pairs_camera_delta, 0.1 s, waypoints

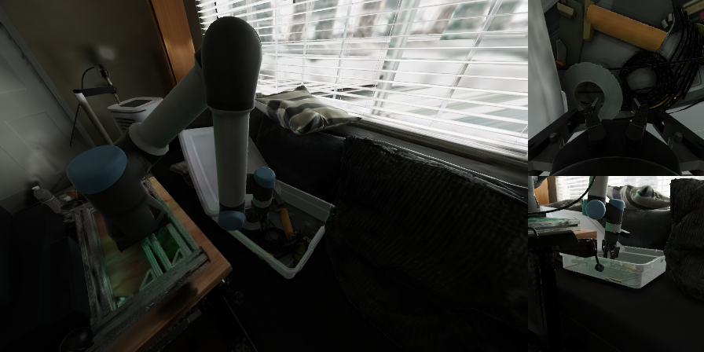R -22 211 834, -9 73 67, 46 63 -62, 60. Camera 905, -6 -79 -61

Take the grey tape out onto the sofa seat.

position x=+0 y=+10 z=+13 rotation rx=-0.4 ry=-0.2 rz=+0.8 grip=+1
